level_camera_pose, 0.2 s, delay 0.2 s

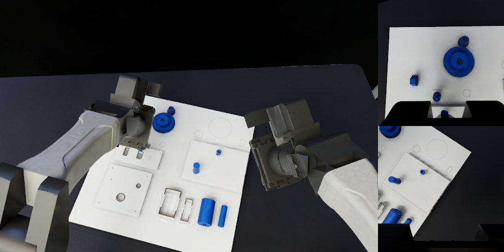R 174 684 259, -14 91 39, 94 0 34, 28. L -120 770 383, 11 89 44, 97 0 -25, 9. Camera 820, 0 87 49, 100 0 0
R543671315486591539594500534028 L470693346511589544597500475009

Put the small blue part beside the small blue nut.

R543671315486591539594500534027 L469694343510590541597500476000
